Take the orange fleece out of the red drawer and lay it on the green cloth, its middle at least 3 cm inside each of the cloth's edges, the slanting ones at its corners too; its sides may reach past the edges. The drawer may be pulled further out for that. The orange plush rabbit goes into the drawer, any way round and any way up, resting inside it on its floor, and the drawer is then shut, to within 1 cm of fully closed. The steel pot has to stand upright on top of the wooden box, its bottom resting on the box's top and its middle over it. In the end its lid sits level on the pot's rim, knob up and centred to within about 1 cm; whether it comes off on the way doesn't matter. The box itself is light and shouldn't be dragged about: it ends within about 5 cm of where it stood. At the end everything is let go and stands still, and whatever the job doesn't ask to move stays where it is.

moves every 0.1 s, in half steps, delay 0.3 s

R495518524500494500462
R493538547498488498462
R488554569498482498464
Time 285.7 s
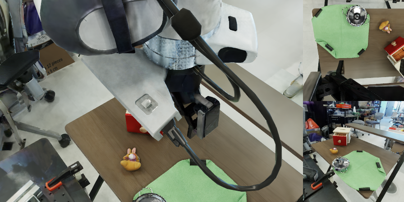C548 R507602330503599514435491575088e395523275

R491550564498484498475
R491552566500482498485
R493552566501482496494
R491556574503480496500
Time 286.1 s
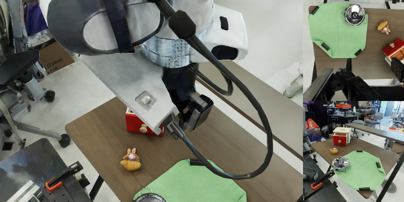C548 R505607336502599513431492572060e396523276

R492546562502484498500
R491548566502482498500
R492548570502482498500
R491554578502480498500
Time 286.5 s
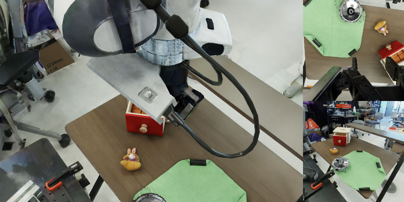C548 R504615345502599512425494566050e400523279

R491546566502482498500
R493548568502482498500
R492550570502482498500
R491554578502480498500
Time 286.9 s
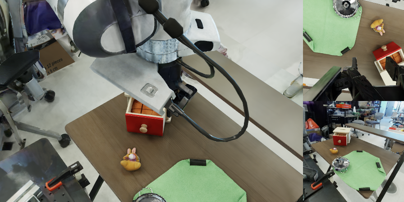C548 R502622354502599511420495560050e404523284

R493546566502484498500
R494548570502482498500
R496548573502482498500
R496552581502480498500
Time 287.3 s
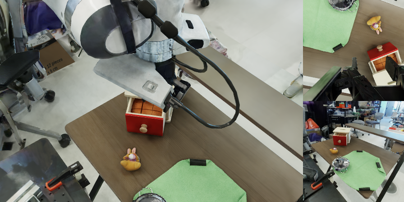C548 R500630363502599511415496553050e408523289

R498542571502484498500
R499544575502482498500
R499546577502482498500
R497552585502480498500
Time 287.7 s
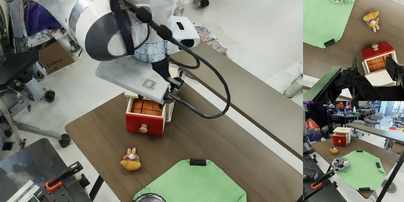C548 R498638372502599510411498545050e412525295

R500542573502484500500
R500548573502484500500
R501550576502484500500
R500556582502482498500
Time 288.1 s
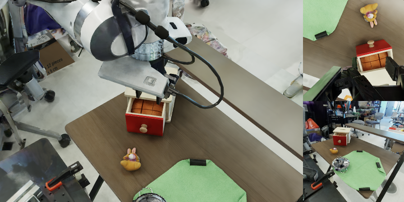C548 R496645381503599510407499538050e417527301

R500548571502486498500
R500556569502484498500
R501562567500480498500
R503570568500478498500
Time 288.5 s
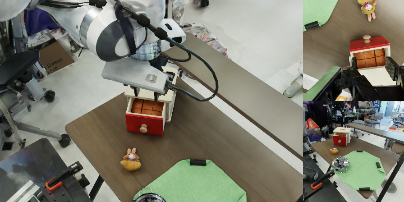C548 R495653390502599510405499530050e421530308

R505558558500482498500
R507568548500488498500
R510574541500492498500
R510566533500494498500
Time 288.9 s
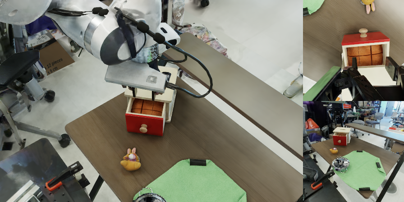C548 R493662398502600510403499523050e426535315

R511574525
R510578520
R511570516
R507554497507496497500
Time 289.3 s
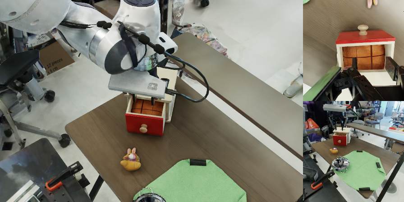C548 R493672402501600509402499520050e430540321

R504536482511496496500
R500520471513498496500
R495506464513498498500
R491496464513500498500
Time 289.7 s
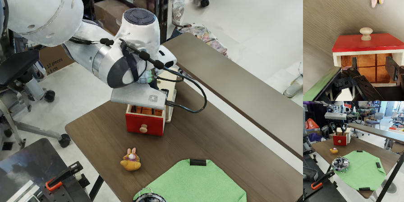C548 R493683403502599510402500519050e433545325

R488488467510498500500
R485482471510498500500
R485480473508498500500
R487480475508500500500
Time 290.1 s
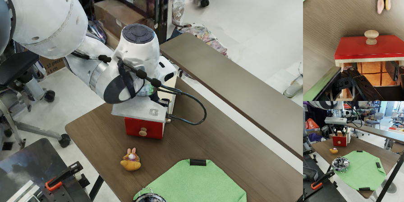C548 R494687398504599515402501519050e435545324

R487482473508500500500
R488482477506500499500
R489482482
R490482488
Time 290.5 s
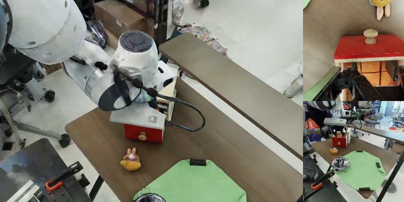C548 R493687395504598518402500518050e436544321

R491484492
R493484493
R493486493
R493486493
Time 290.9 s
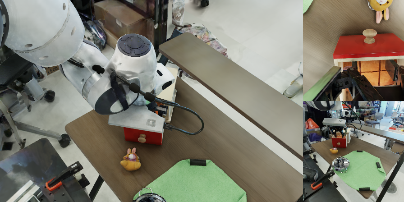C548 R493686394504598519402500519050e436543320

R495490493
R497494495
hold
hold
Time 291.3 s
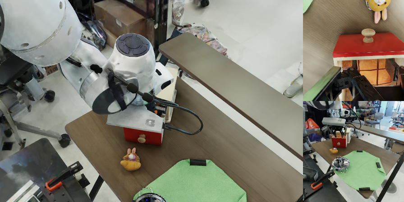C548 R492685393504598520402500518050e435542319

R502504500
R502504500
R502504500
R502504500
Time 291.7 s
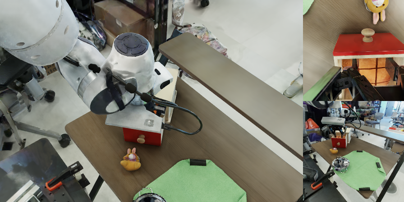C548 R491684393504598520402500518050e434541318

R502504500
R502504500
R502504502
R502504502
R502494509502498500500
R503484517
R507486536504498499500
R509486555
R511490567506498499500
R513498570
R512504564
R509512549
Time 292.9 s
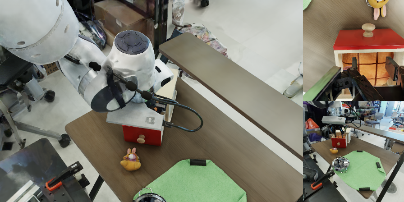C548 R492682395505597522402501517050e434541318

R505514536
R501518525
R500520518
R501518516
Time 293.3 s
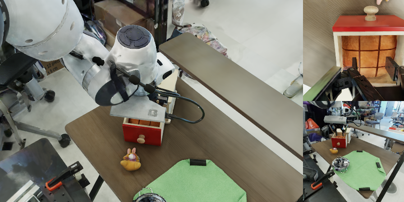C548 R493682401505597524401501516050e436543320

R503518517
R505518517
R505520517
R507516518
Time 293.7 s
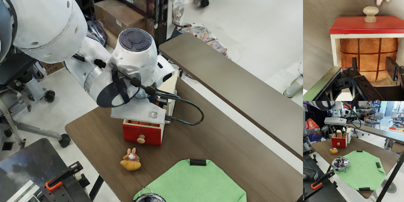C548 R493685401504597523401500516050e437545322

R507510518
R508504520
R508502520
R508502520
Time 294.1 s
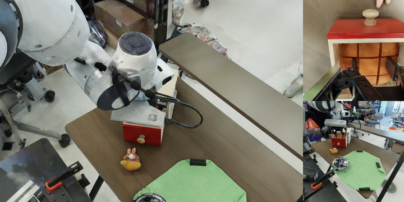C548 R493688401503597523401500516050e438546322

R507502518
R505502517
R502502513
R500502508
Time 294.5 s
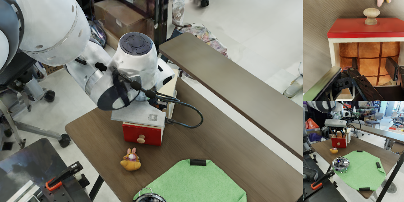C548 R493688402504597523401500516050e438546323

hold
hold
hold
hold
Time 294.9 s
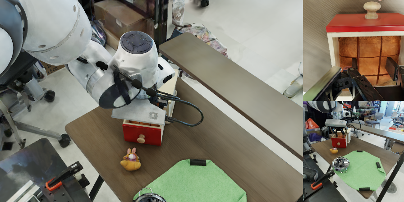C548 R493688404504597524401500517050e438547324

hold
hold
hold
hold
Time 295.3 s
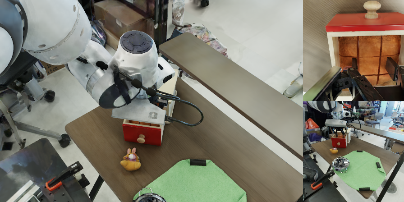C548 R494688404504597524402500517050e438547324

hold
R500486498
R500470500
R504464509
R505458515
R502468511
R497480504
R495494495
R494504489
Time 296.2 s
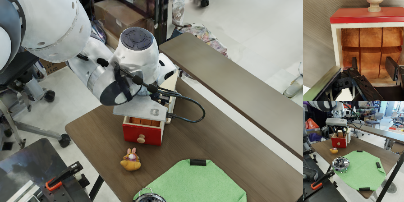C548 R495686406505597525402501518050e438547324

R494508489
R494514489
R494516489
R494518491
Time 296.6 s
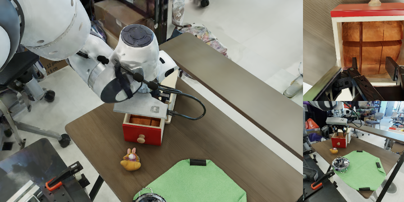C548 R495685407506597525402501518050e437547324

R496512491
R499508494
R499504496
R501502496
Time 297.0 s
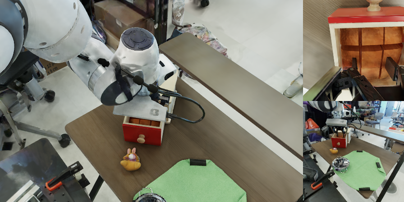C548 R495687406505597524402500518050e438547325

hold
hold
hold
hold
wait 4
